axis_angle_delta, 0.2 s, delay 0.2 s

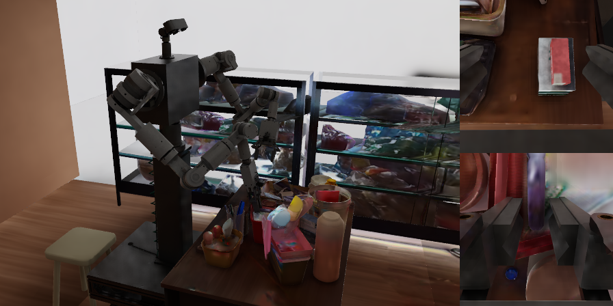R 416 -142 122, 24 1 -97, 5 -100 0, 21. L 332 245 182, -1 -54 -84, -100 1 0, 72. Camera 849 -1678 947, -32 88 -34, 94 34 0

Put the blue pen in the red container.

right position: -1.2 0.5 2.9; rotation: -0.27 0.48 0.84 3.3; gripper: 3.5
left position: 0.0 0.0 0.0; gripper: 7.4
